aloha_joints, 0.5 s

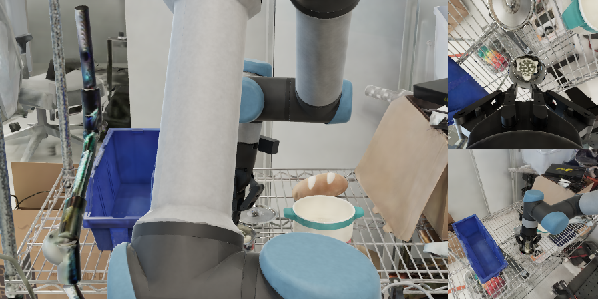R joints -185 -51 95 -125 -81 26, 626 119 69, -13 17 -98, -53 -85 -7, 28. Camera -595 68 665, 94 4 -35, 4 -100 0
[-3.227, -0.884, 1.652, -2.187, -1.419, 0.453, 0.33]

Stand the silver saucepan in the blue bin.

[-3.083, -0.868, 1.680, -2.382, -1.653, 0.020, 0.33]
